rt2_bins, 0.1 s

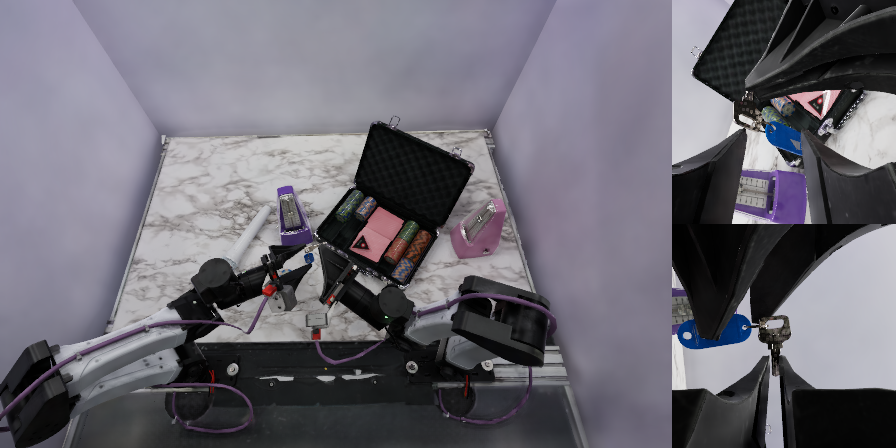R 206 -10 224, 57 79 22, -20 -12 97, 7. L 200 29 207, 38 -92 -5, -67 -24 -70, 43. Camera -124 -47 905, 50 1 -86, -2 -100 -2

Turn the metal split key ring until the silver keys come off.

0 128 128 128 128 128 128 255 128 128 128 128 128 128 125
